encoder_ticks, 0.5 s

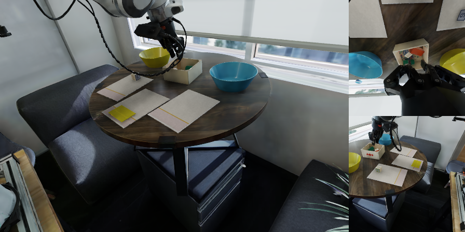R joints 4 30 -4 -91 3 140 -2, 771 3 107, 31 0 -95, 1 100 1, 40. Camera 232 -584 382, 51 62 -60, 71 -69 -11
2089,2393,2001,1017,2083,3642,2031,40

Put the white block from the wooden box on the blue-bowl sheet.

2117,2483,1952,1181,2086,3474,2291,40
